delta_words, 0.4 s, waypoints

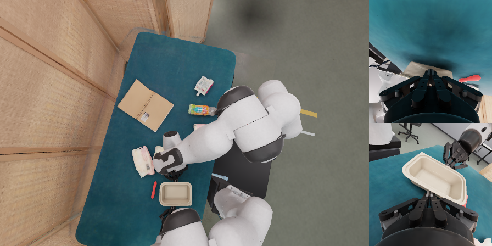R -47 984 -208, 5 61 -79, -87 -37 -34, 1. L -58 980 -350, 21 61 77, -97 25 7, 1. Camera 1021, 0 99 13, 100 0 0

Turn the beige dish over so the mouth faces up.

R left 1 down 6 near 11 tipaway 0 close 1 L right 1 down 12 away 7 cw 1 close 1
